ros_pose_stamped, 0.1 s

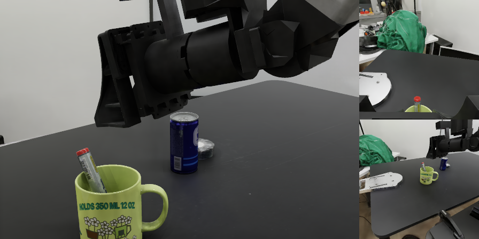R 462 116 188, 93 22 -30, 23 -97 1, 47. Camera 30 376 355, 73 -60 -33, -64 -77 0
pose: {position: {x: 0.4620, y: 0.1163, z: 0.1882}, orientation: {x: -0.799, y: -0.098, z: -0.590, w: 0.066}}
gripper: {position: 0.0474}

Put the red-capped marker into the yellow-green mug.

pose: {position: {x: 0.4578, y: 0.1149, z: 0.1899}, orientation: {x: -0.799, y: -0.098, z: -0.590, w: 0.065}}
gripper: {position: 0.0476}
